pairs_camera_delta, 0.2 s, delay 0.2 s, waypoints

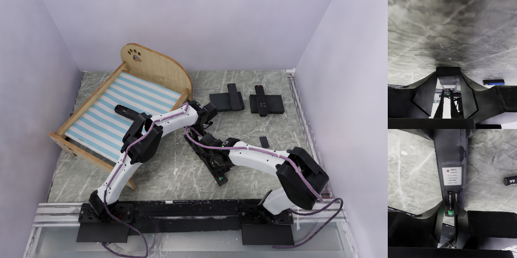R 95 183 965, -11 32 94, 88 -40 24, 17. L 46 108 1026, 12 66 75, 86 -45 26, 41. Camera 958, 2 -50 -86

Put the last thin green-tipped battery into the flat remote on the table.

R: position x=+0 y=-4 z=-8 rotation rx=+0.3 ry=-0.6 rz=+0.6 grip=-1 | L: position x=+0 y=+0 z=+0 rotation rx=-0.1 ry=-0.1 rz=-0.2 grip=-41
